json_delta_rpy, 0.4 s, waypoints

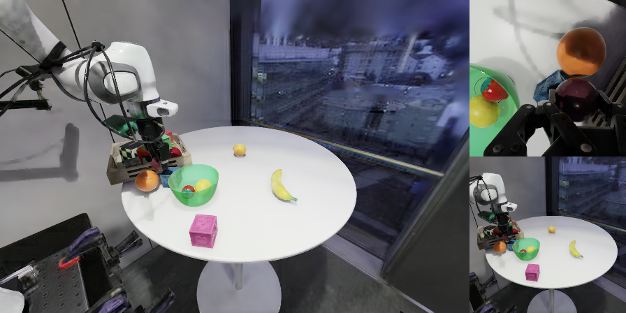R 432 140 86, 1 0 -100, -6 100 0, 54. Camera 259 -417 400, 60 64 -48, 73 -69 -1

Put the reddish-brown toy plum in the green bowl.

{"arm": {"position": {"x": 2.7, "y": -31.6, "z": 63.7}, "rotation": {"roll": 0.2, "pitch": 0.2, "yaw": 9.1}, "grip": 0.16}}
